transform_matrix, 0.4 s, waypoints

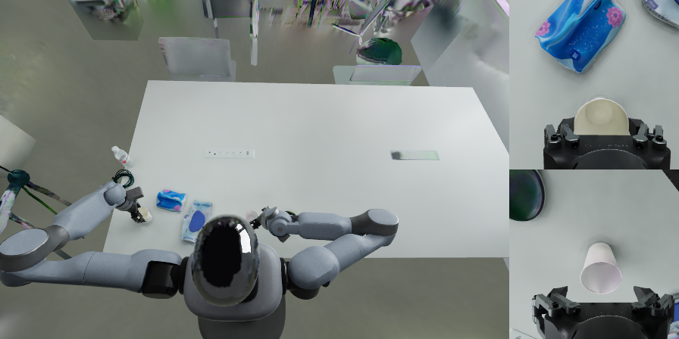R 278 -67 127, 33 30 -89, -68 74 0, 94. L 298 498 69, 0 -1 -100, -89 -46 0, 72. Camera -38 -45 1274, 45 -2 -90, 0 -100 2
right matrix: -0.656 -0.677 0.334 0.278 -0.604 0.736 0.305 -0.067 -0.452 -0.002 -0.892 0.127; gripper: 0.094
left matrix: 0.459 -0.889 0.001 0.298 -0.889 -0.459 -0.010 0.498 0.010 0.003 -1.000 0.069; gripper: 0.072

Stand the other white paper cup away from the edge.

right matrix: -0.656 -0.677 0.334 0.278 -0.605 0.736 0.305 -0.067 -0.452 -0.002 -0.892 0.127
left matrix: 0.460 -0.888 0.004 0.299 -0.888 -0.460 0.000 0.499 0.002 -0.003 -1.000 0.072; gripper: 0.088
